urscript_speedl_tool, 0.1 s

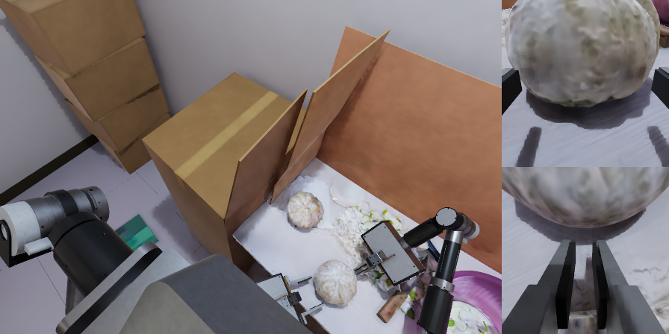R 332 838 187, -52 82 -24, -35 5 94, 9. L 185 840 129, 92 18 34, 35 0 -94, 71. Camera 882, 0 83 56, 100 0 0

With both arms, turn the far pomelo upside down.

speedl(in_tool([0.021, 0.004, 0.016, 0.00, 0.00, 0.00]), a=5) # right
rq_move(226) # right
speedl(in_tool([-0.004, -0.009, 0.042, 0.01, 0.01, -0.02]), a=5) # left
rq_move(37) # left
